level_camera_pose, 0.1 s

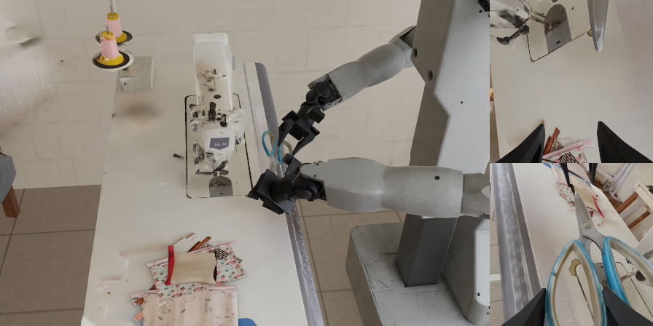R 118 1037 1346, -48 29 -83, -79 -55 27, 46. L 34 1024 1123, -51 70 50, 76 64 -12, 45. Base. Camera 1129, 0 63 78, 100 0 0
R529759586452529417421445527046 L509756531449570550576564488045 B500500500

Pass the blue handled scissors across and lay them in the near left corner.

R529759586452529417421445526030 L512754536453569555577562488045
